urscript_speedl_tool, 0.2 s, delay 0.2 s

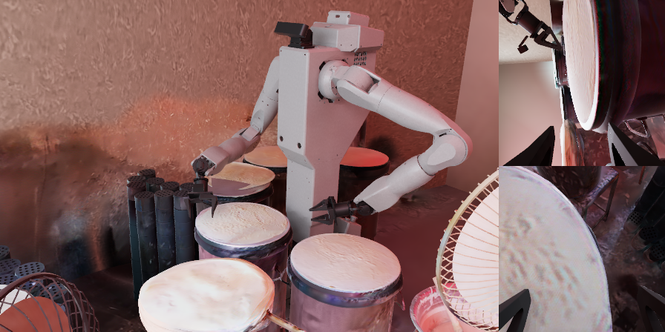R -199 865 1781, 4 74 -67, -100 4 -2, 89. L 259 858 1768, -98 21 4, 21 98 -1, 44. Camera 888, 0 34 94, 100 0 0

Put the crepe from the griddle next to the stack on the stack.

speedl(in_tool([-0.015, 0.003, 0.011, 0.00, 0.00, 0.00]), a=5) # right
rq_move(2) # right
speedl(in_tool([-0.006, 0.026, 0.008, 0.03, -0.02, -0.01]), a=5) # left
rq_move(133) # left
